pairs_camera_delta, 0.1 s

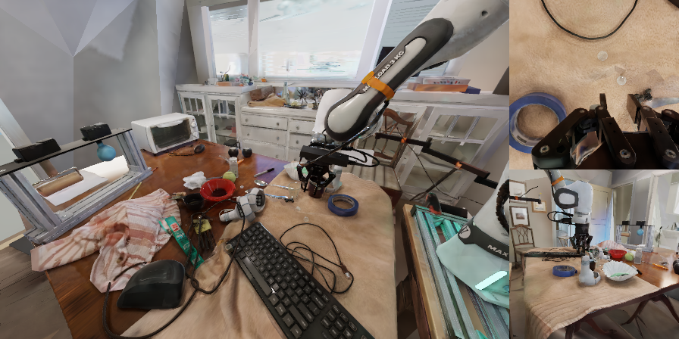R 209 78 644, -11 91 39, -91 -25 33, 32. Camera 498, -2 -86 -51

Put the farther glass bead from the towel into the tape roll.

position x=-24 y=+16 z=+11 rotation rx=+0.1 ry=+6.1 rz=+4.6 grip=-1
